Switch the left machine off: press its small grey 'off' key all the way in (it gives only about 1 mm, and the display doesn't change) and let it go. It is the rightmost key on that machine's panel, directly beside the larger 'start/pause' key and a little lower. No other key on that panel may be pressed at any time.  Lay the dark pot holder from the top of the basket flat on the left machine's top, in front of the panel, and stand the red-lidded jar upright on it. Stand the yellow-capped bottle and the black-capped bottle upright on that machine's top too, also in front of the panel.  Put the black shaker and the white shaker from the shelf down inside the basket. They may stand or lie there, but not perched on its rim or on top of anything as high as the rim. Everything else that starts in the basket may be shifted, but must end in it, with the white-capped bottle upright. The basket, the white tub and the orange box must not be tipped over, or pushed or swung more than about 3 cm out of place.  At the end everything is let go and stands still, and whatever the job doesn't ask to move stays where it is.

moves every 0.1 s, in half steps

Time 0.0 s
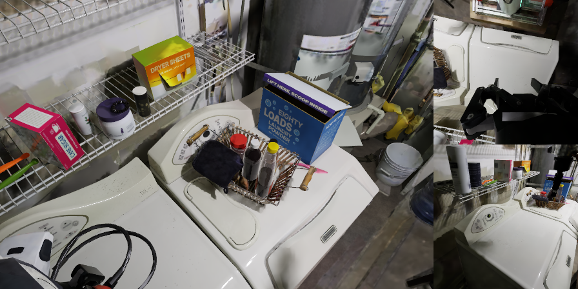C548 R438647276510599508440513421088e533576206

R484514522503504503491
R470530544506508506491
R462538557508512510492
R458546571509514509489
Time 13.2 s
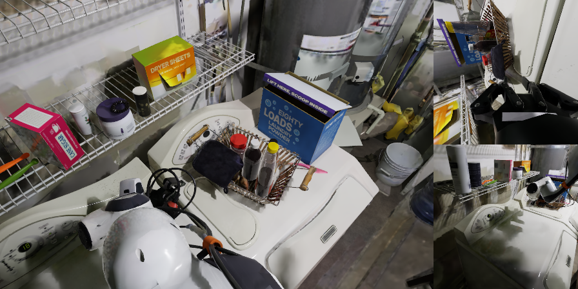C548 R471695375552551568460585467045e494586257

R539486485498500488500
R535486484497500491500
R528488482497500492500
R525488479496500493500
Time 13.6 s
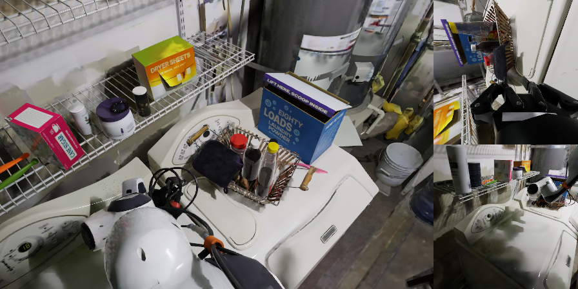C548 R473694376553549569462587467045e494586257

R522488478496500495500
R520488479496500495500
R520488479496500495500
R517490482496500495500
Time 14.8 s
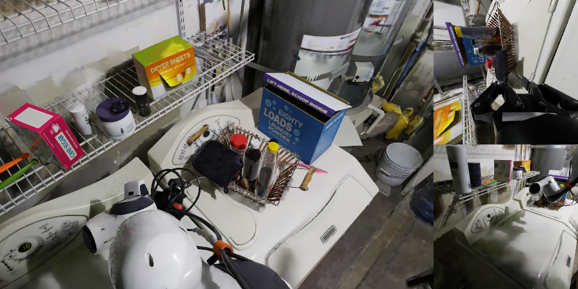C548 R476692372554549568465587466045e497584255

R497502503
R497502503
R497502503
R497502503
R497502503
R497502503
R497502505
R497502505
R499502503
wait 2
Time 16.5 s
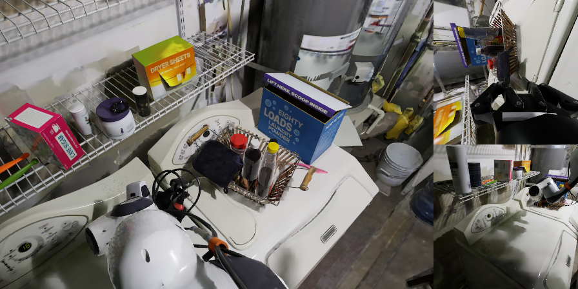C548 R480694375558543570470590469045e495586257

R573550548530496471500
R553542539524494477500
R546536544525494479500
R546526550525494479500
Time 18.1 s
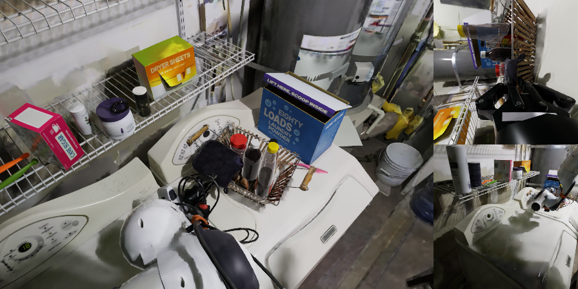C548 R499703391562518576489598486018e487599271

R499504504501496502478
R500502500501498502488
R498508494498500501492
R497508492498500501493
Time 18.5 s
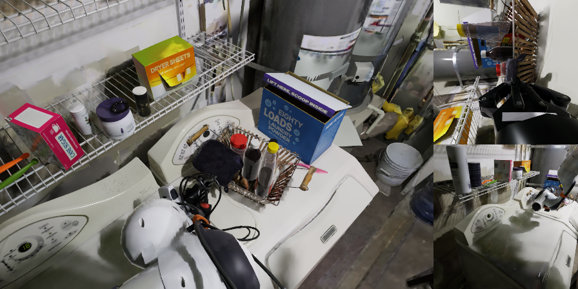C548 R500703392561517577489599487007e487599271

R497508492498500501493
R497508492498500501494
R497508492
R497508492
R497508492
R497508492
R492488488
R488468483
R475452464
R463436447
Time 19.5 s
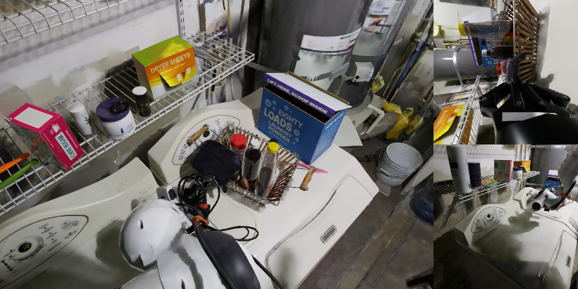C548 R497701391560517578488598487005e487597270

R455432428
R451430417
R453434410
R460434410500504494496
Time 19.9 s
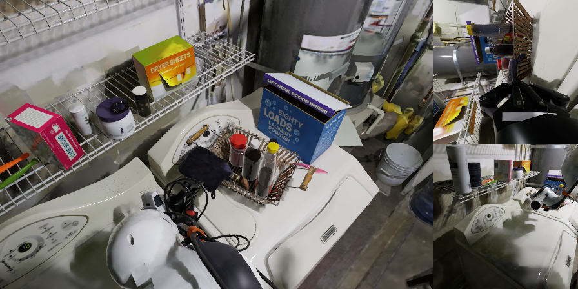C548 R487697381558521579486598484004e488592263

R466434410502506493496
R468434410504508494496
R484440434504508494496
R484448434503508495496
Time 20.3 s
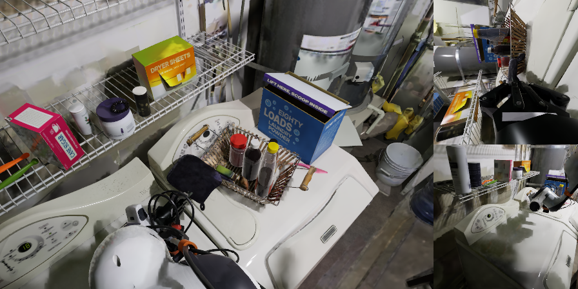C548 R479695370558521579486598484004e488588257

R483456430503508495496
R477462419501508496496
R486460437503506495496
R484464434503506495496
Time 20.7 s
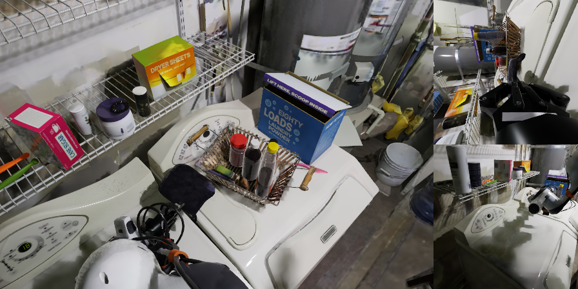C548 R473696361558523578486597482004e488587254

R484468432503508497496
R478474421503508497496
R486470439503508497496
R483472436506506498496
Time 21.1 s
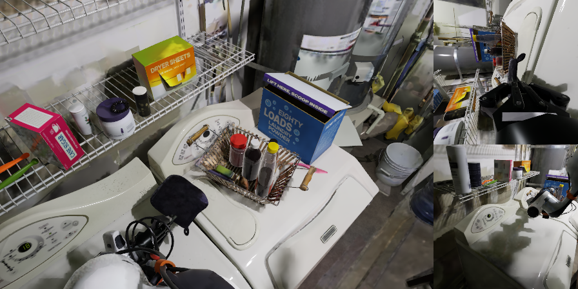C548 R468698351558525578485597479004e486587251

R482474434506508498496
R477478423504508501496
R486472439506508498496
R484474438506508498496
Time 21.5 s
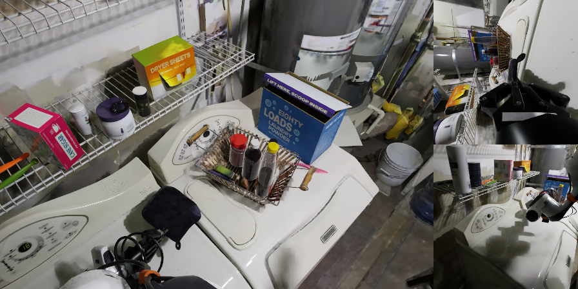C548 R462700341557528577484596477004e485587248

R483478436506508500496
R475482426506508500496
R486478444508508497496
R482480441508508497496
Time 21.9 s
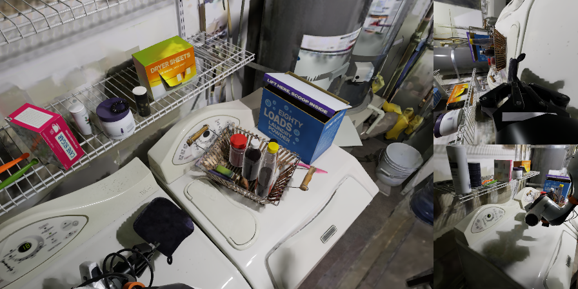C548 R457702332557530577483596476004e483587246

R479486437506508498496
R472490429506508498496
R480484446506508498496
R477486444508508497496
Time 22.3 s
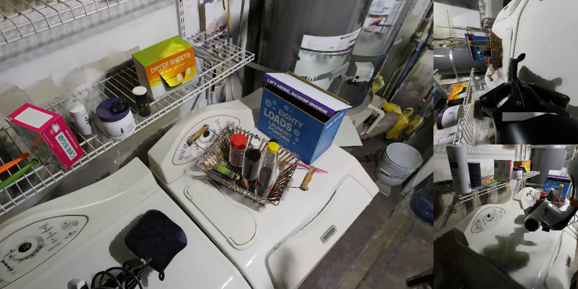C548 R452705322556532576482595474004e481587244

R472488442506508498496
R465492434506508498496
R473486450508508497496
R470488449508508497496
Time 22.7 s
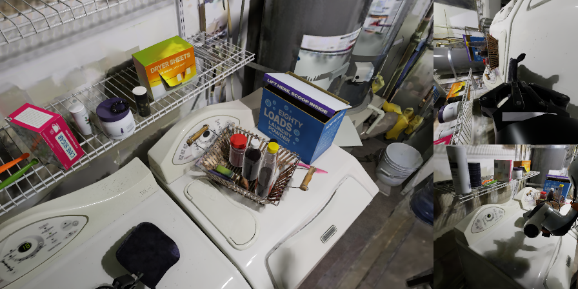C548 R447708312555533576481594473004e478588242

R467490446506510498496
R461494435506510498496
R471486451507510496496
R468488447507508496496
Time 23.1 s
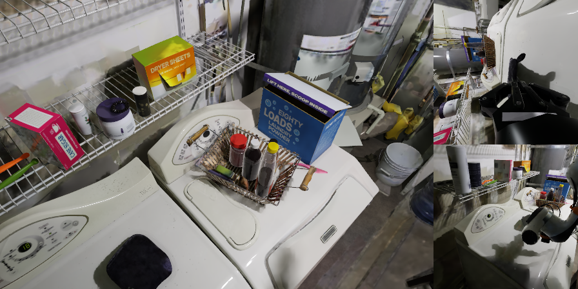C548 R441711303555535576479594472004e474590240

R467490444505510496496
R465492440506510498496
R470488449506510498496
R475486456508508497496
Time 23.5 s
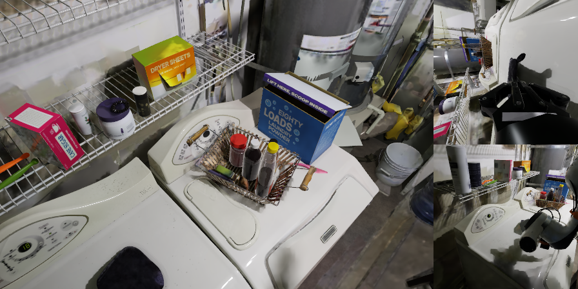C548 R436714294555537575478593470004e471592238

R480484465507508496496
R484482470507508496496
R487480475507510496496
R491478478507510496496
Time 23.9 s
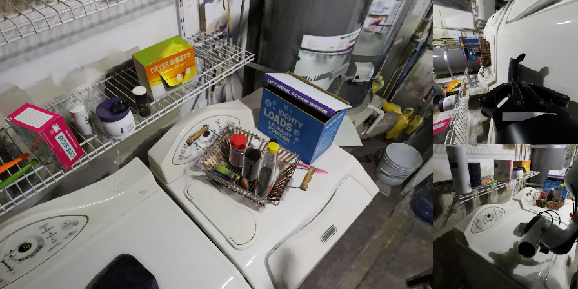C548 R433715289555537575478593470004e469594237

R492478482507510496496
R494476483507508496496
R494476483507508496496
R494476481507508496496
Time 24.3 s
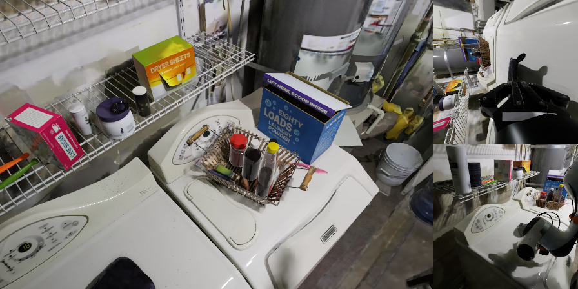C548 R431716287555538575478593470004e467595237

R497476484507508496496
R498476488507508496497
R502476493507510496497
R503474495505510496497
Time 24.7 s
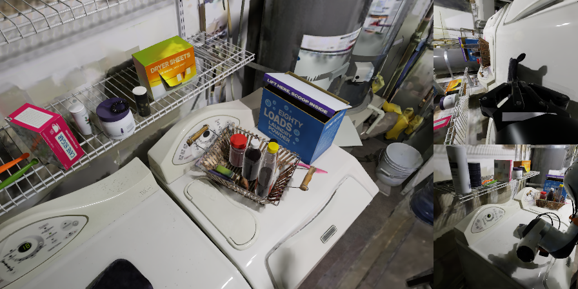C548 R431716286555537575478593470003e467595236

R503474497505510496497
R505474496505508496497
R504476499505506496497
R502482499505504496497
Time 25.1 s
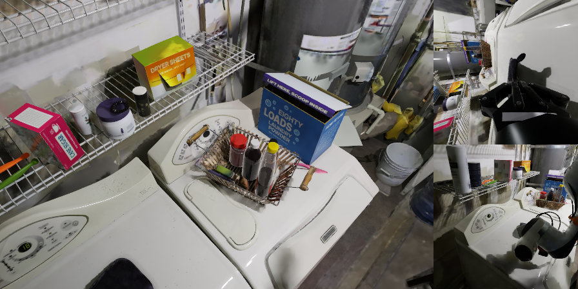C548 R431714285557536574477593472003e467596236

R503490501
R503496501
hold
hold
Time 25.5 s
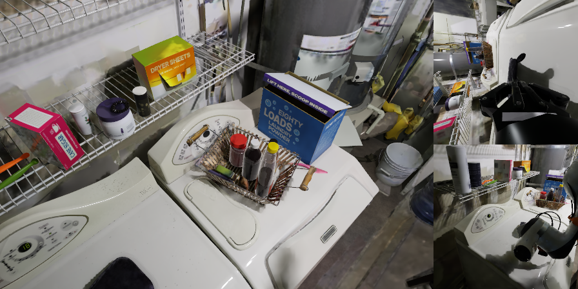C548 R431713285558534573478594473003e466596236

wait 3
R498516501498500501497
R498534501497500503497
R498540501495500504497
R498544501494500506497
R497542503485500513514
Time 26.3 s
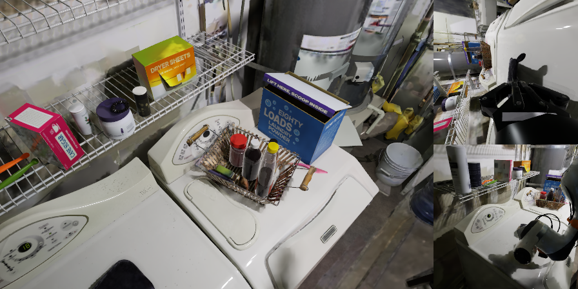C548 R431717285558535573479594472004e465597237

R496538506477500520512
R495536504465500528521
R503524503458500533512
R503506495453498537515
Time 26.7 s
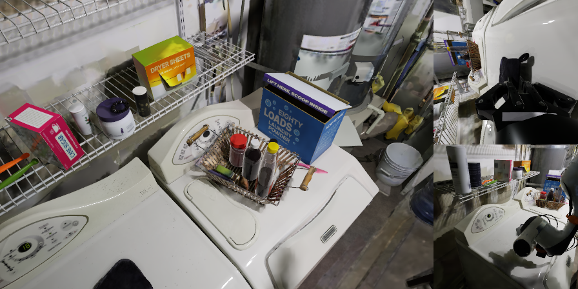C548 R428724285554552566467586460025e468595239

R504492486453496537506
R497480473454496539507
R494478462454496539500
R503446472466500532500
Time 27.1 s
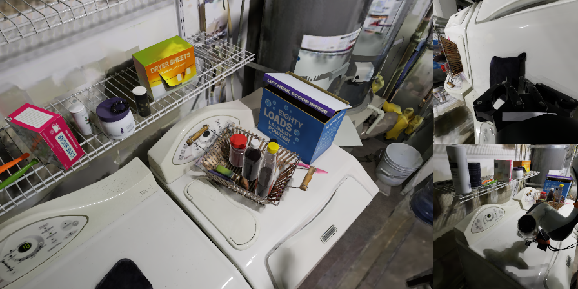C548 R425723282543574552453568443033e480587239

R514414485480506528500
R537390517490514527506
R556380541492520528506
R570404559494520527508
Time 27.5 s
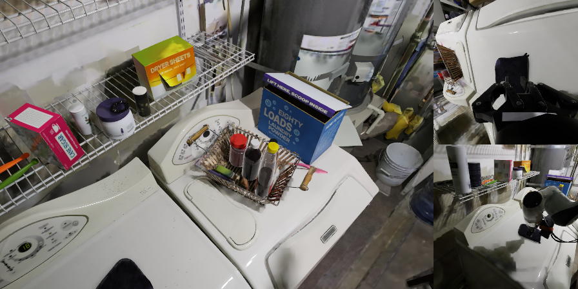C548 R428708285539581544440558445039e493579235

R578430569496516525500
R580454568497514522500
R564476546497508516500
R559480544497508516500
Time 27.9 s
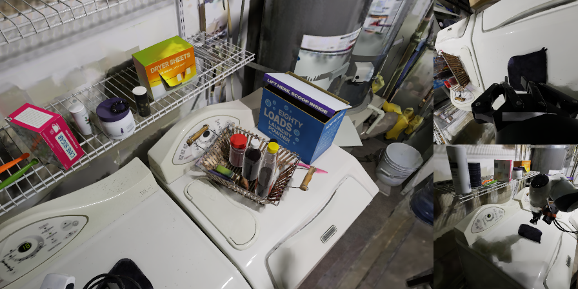C548 R437700295536584540431553451041e505575232

R558478548495508516500
R563474557496510518500
R554478547497508516500
R556476549497508518505
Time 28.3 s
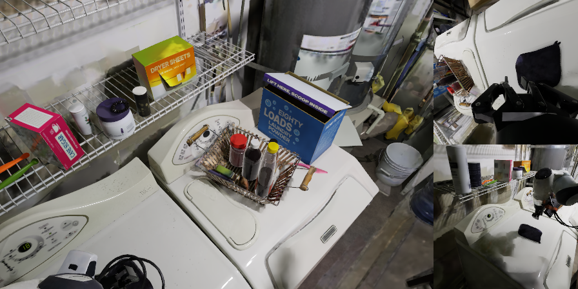C548 R444696304535587536425549456042e510574231

R556474549497508518505
R563472557497510518505
R553476546499506515500
R553476546499506515500
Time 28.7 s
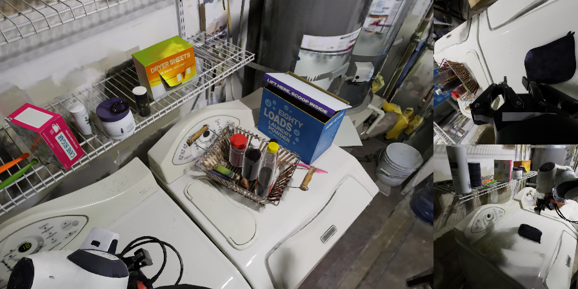C548 R452692313532589533419544461047e515574229

R556476547499508517500
R562472553500510519500
R552476544499506515500
R554474543499506515505
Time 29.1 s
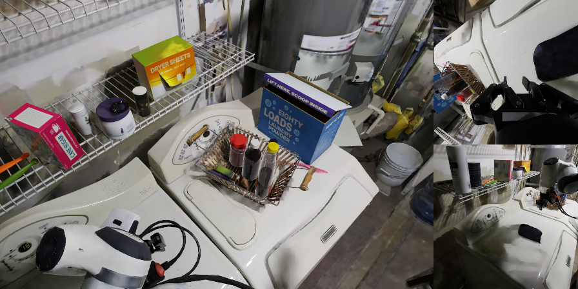C548 R459689321529591531414539466048e518574228

R555472545499508517505
R560468554500510519505
R549472545501506516500
R552470548501508516500
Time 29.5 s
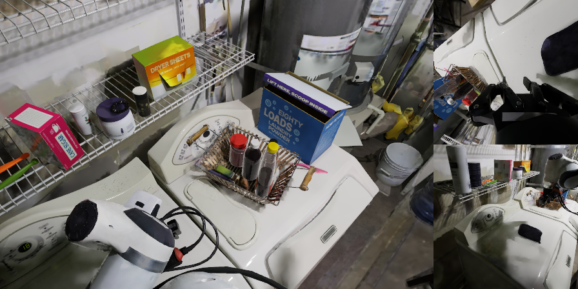C548 R468685328526593528410534472053e522573227

R552466550501508516500
R559462558501510516500
R548468549503508514500
R550466549503508514506
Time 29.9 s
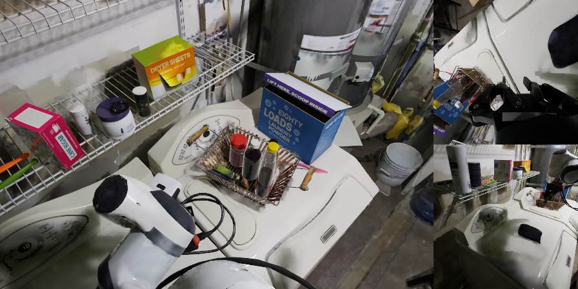C548 R476681335522594526407528478054e524573227

R552464550501510516506
R561460558501512516505
R552466548503508514500
R554464547503508514500
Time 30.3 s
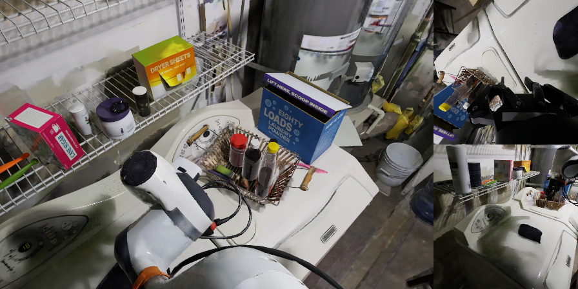C548 R483676342518595524404522485059e526574227

R556462547503510514500
R566456552501512516500
R557464544502510512500
R561462545502510512506
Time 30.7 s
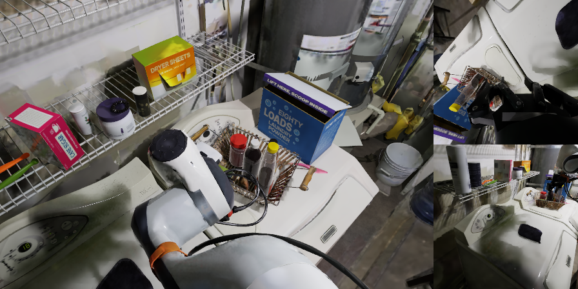C548 R491671349513597523402515491060e527574227

R563462544502510512506
R571460550500512513505
R560468541499510509500
R563470544499510509500
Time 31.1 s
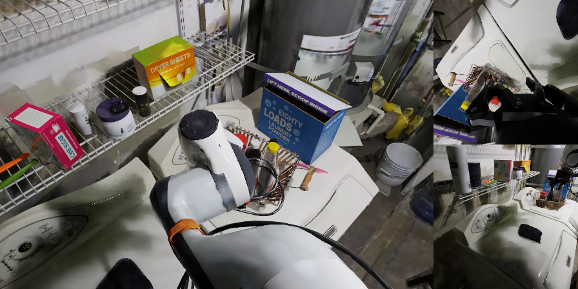C548 R500665354508597522400509498065e528574228

R565472550499512509500
R575470560499514511500
R563478551498510507500
R566480554498510507505
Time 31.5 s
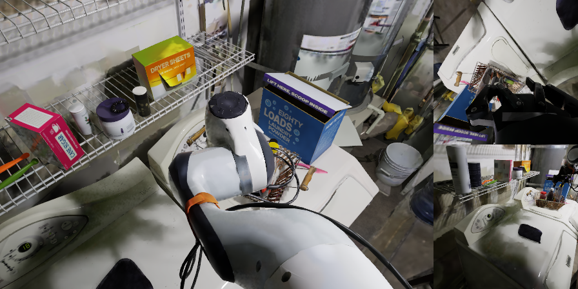C548 R508661361504598521400503505066e528574231

R570480557497508505505
R578478565500510506500
R567484556499508504500
R570486557
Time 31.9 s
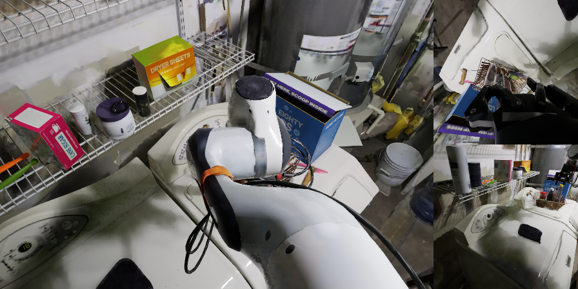C548 R517658367500598521401498510071e526574235

R573486560
R582486568
R572490558
R575492561
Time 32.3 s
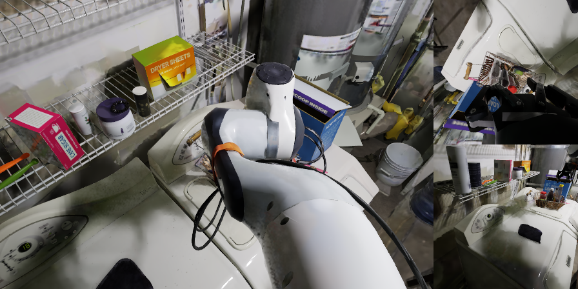C548 R525656375499598520401497511071e523576242

R576494565
R582492570
R575494560
R569498555
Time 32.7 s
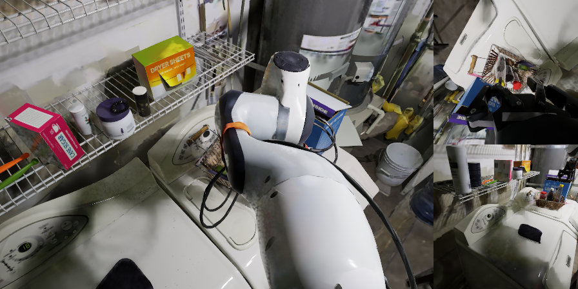C548 R533655382499598520401497511071e521578249

R563500549
R559498546
R556498541
R551498534
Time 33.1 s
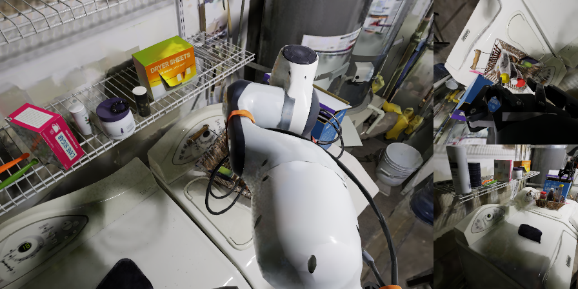C548 R538655388500598520401497510071e519580255

R546498529
R542498524
R541498522
R540498520
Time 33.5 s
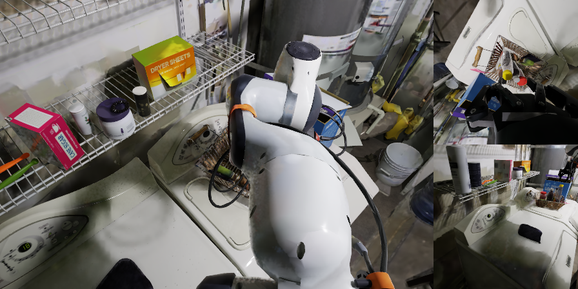C548 R541655390500598520401498510071e518582259

R542498520
R539500516
R534500514
R530500509
